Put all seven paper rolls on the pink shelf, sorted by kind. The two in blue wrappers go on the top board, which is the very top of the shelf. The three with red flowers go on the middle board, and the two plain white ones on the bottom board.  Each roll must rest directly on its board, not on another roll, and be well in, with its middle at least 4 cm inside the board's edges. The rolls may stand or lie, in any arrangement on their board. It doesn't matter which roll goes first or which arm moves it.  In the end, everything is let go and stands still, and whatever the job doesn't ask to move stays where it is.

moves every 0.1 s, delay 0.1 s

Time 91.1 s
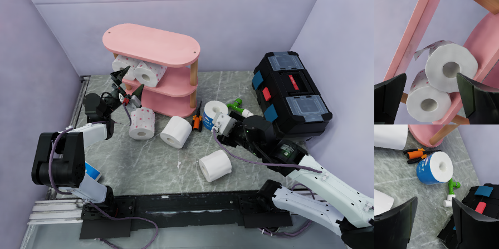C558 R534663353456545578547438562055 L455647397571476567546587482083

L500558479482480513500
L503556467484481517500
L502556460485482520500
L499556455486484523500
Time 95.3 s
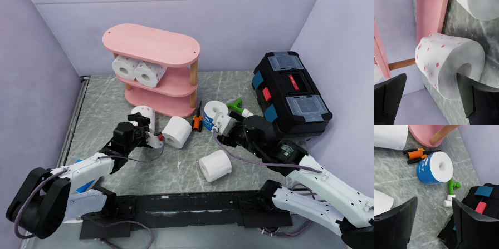C558 R534663353456545578547438562055 L451694374534543584501589455083

L497517508496500500500
L498514504497500500500
L499509503
L502503502
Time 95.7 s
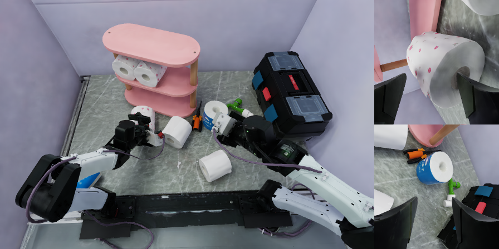C558 R534663353456545578547438562055 L450699377531546583500587452084

L502501501
L502499500
L502500499
L501500498499502499460
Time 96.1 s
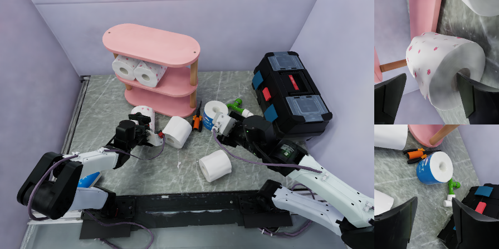C558 R534663353456545578547438562055 L450699377531545583501588452084

L502500497499502499460
L501500498499501499460
L501507494496501500460
L499509490491501502460
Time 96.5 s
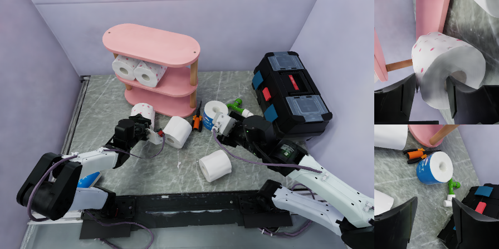C558 R534663353456545578547438562055 L450696379532541585501590456044

L497510485486501504460
L497496487488501504461
L497485489492501504462
L493488486495500503464
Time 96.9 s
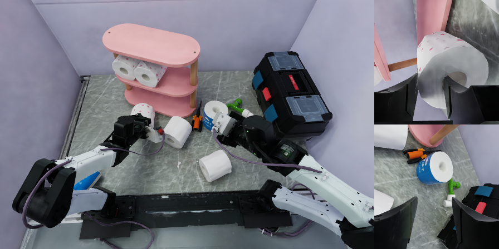C558 R534663353456545578547438562055 L450693378532545583499588452036

L488490484498499503466
L485490484502498502467
L482490484504498502467
L481493483505498503467
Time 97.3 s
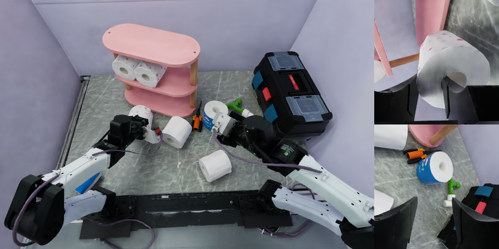C558 R534663353456545578547438562055 L448688374531547583499587451033

L481498482505498504490
L483494483508498504490
L484489484511497503490
L486475483517496500490
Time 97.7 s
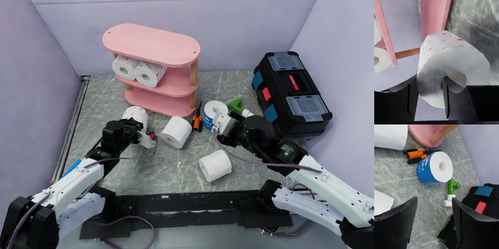C558 R534663353456545578547438562055 L443686369529543586498590456033

L487463483522494496490
L499440481529497489490
L510420480533500482490
L525412479532505474490
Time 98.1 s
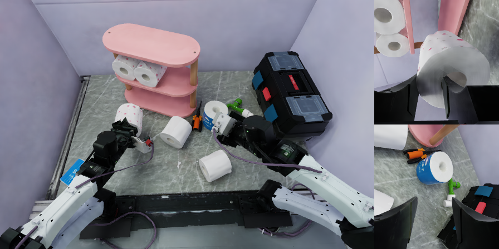C558 R534663353456545578547438562055 L441674364529523593503597475033

L531413478528508468490
L540418478520514464490
L546420479515518461490
L551426486510520464490
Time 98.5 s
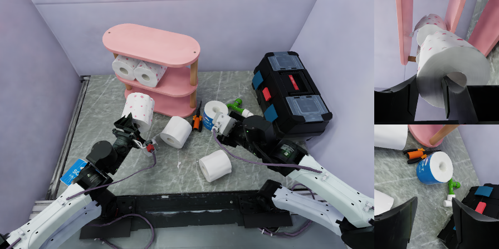C558 R534663353456545578547438562055 L456653357544494590524597495033

L556437493505520468490
L547458508501515477490
L539471518500511483490
L524478524501506488490
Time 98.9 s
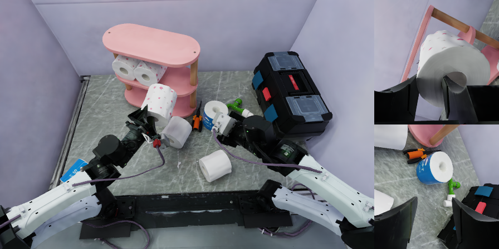C558 R534663353456545578547438562055 L474642358557484581541590488033

L514481526503503490490
L504482522504499492490
L500487519503498494490
L499485510504499494490
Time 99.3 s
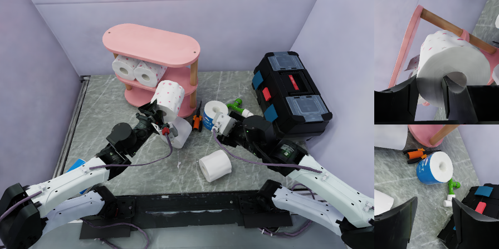C558 R534663353456545578547438562055 L479647366558489581541589482033

L498480505505499494490
L499475501506500493490
L500474499507501492490
L500474499507501492490
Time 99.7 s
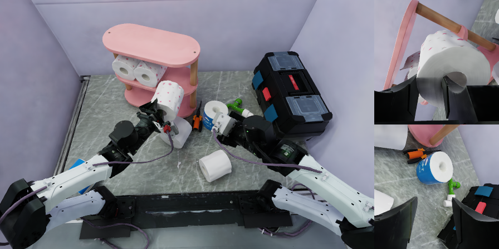C558 R534663353456545578547438562055 L478649369557491582541589481033

L499475499506500493490
L499478499505500494490
L499483500504500495490
L498490499503500497490
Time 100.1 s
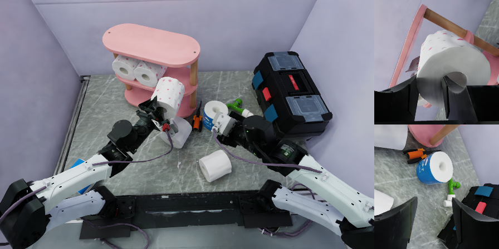C558 R534663353456545578547438562055 L479644369557486581544588485033

L499497499
hold
L500503499
L500503499
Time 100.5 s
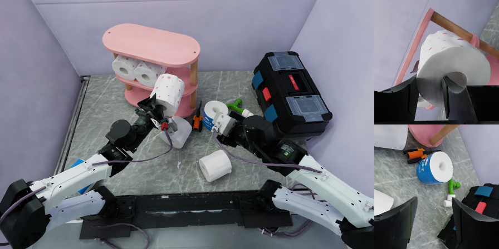C558 R534663353456545578547438562055 L479641369556482581547588487032

L500503500
L500503500
L500503500
L500503500
L500503500
L500503500
L504506503494502502490
L508509506489505503490
L507498511491504501490
L506485515497503499490
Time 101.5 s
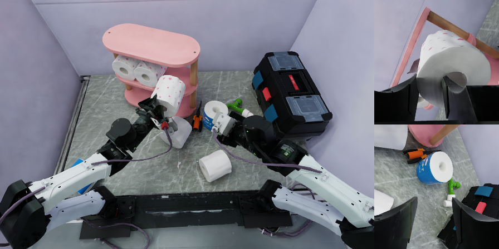C558 R534663353456545578547438562055 L479642369558486580545587483032

L508489518
L510499521
L511504521
L510500521
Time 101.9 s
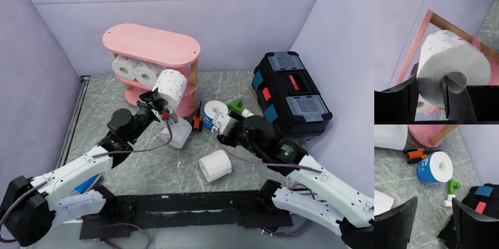C558 R534663353456545578547438562055 L481641374559488580545587480032

L510493520
L510489520502501497490
L508489520502501497490
L506492520
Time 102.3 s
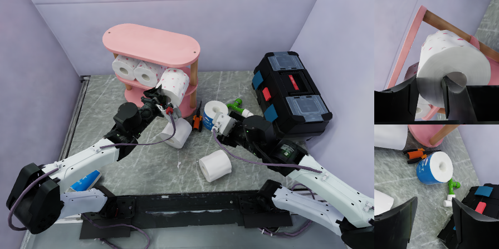C558 R534663353456545578547438562055 L483643380559491580543587478032

L503494520
L501494519
L500493519
L499491518502501498490
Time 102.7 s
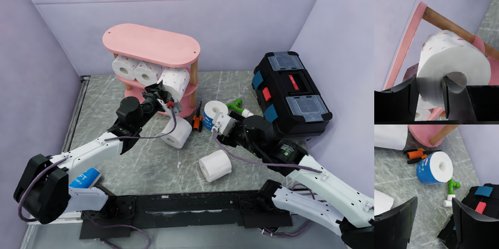C558 R534663353456545578547438562055 L483644386559491580544587477032

L499491518503501498490
L499492518
L500493519502500498490
L501493520502499499490
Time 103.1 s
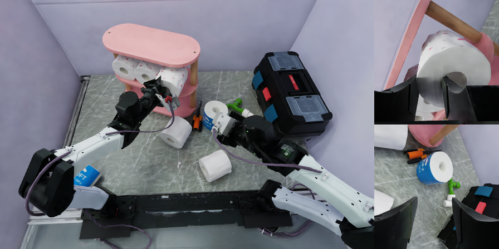C558 R534663353456545578547438562055 L481643391559491580544587478032

L504492519502499498490
L506492518503499498490
L507495517503499498490
L508497517
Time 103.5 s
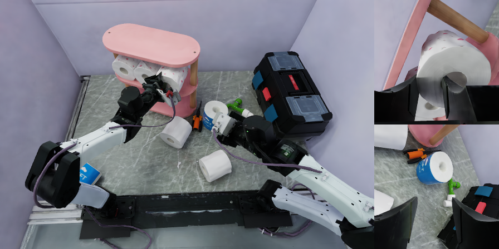C558 R534663353456545578547438562055 L482643396559490581544587478032

L508498518
L508497518
L507499518
L506500517
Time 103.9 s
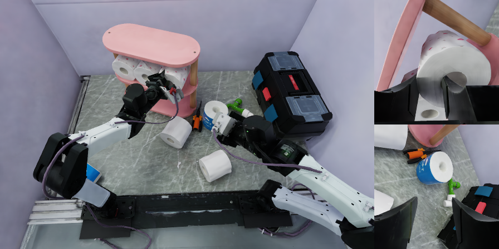C558 R534663353456545578547438562055 L484645401558491581544587478032

L504508513500499499490
L503514510498500500490
L502510506
L501505505
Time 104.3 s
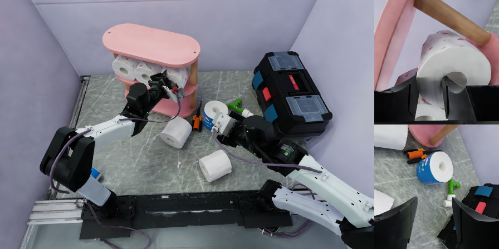C558 R534663353456545578547438562055 L485648403558491581544587478032

L501505504
L501505504
L501505504499499500529
L501506504499499500529
L501507504499499500530
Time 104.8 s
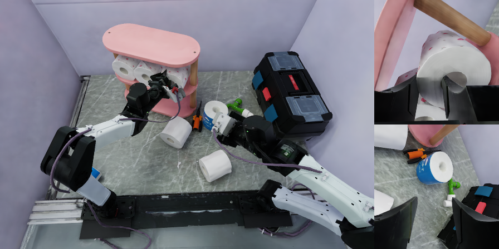C558 R534663353456545578547438562055 L485647404558490581544587479045

L501512503497499501506
L498517497495499502507
L494519491494498503505
L491517485494498503508
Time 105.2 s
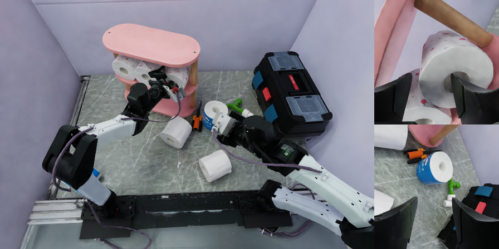C558 R534663353456545578547438562055 L486648404558490581544587479065

L489517480494498503505
L488513476495499503508
L489511474495499503505
L489512472495499503507
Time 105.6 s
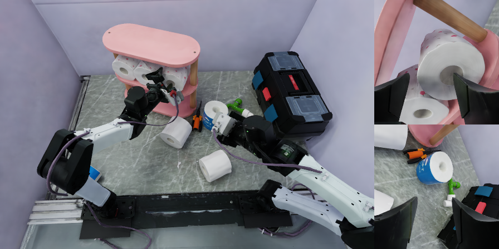C558 R534663353456545578547438562055 L483649400558490581544587478073

L490512471494499503500
L490507474496499502508
L493500477498500501505
L495504484
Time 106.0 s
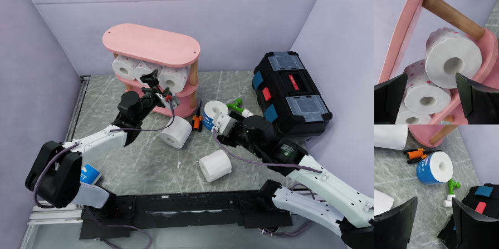C558 R534663353456545578547438562055 L480645394558489581545587480082

L497512490496500502500
L499519493494500503500
L500522494494500503500
L499522495494499503500
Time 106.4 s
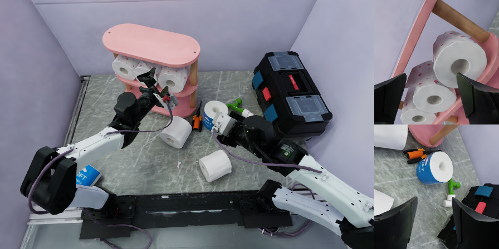C558 R534663353456545578547438562055 L480642392558486580546587482083

L499521495494499503500
L500517495495500503500
L500509497497500502500
L499502498
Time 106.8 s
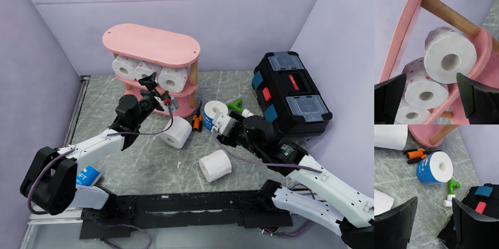C558 R534663353456545578547438562055 L480647391558491581544587478083

hold
hold
hold
hold
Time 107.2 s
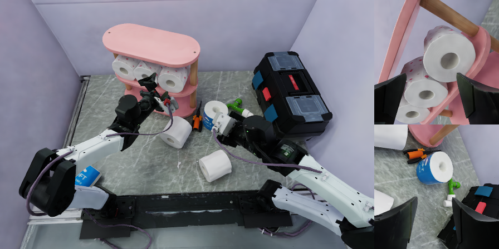C558 R534663353456545578547438562055 L479647390558492581544587478083

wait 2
L494520493497496508500
L487539486495493516500
L483553473494492524500
L480555466494493528500
L480549458497495529500
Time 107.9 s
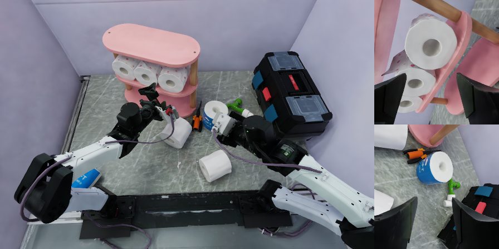C558 R534663353456545578547438562055 L477659384555504583534590474083

L480546453499497529500
L484540451503499525494
L487536452506501522494
L499532457507506518493
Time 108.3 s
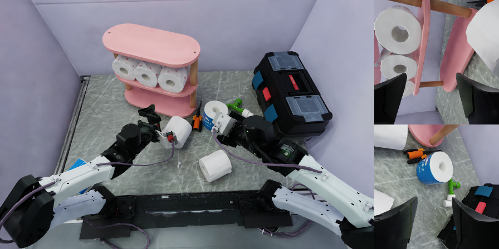C558 R534663353456545578547438562055 L472673367553518583511595472080

L509530462507511515500
L518526474505513512500
L524523483503513510500
L523518494500510507500
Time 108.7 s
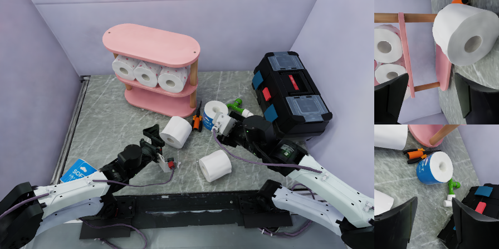C558 R534663353456545578547438562055 L475685354559525577493596474076

L523517499497508506500
L516515502497505505500
L513512504497504504500
L512500505500503501500
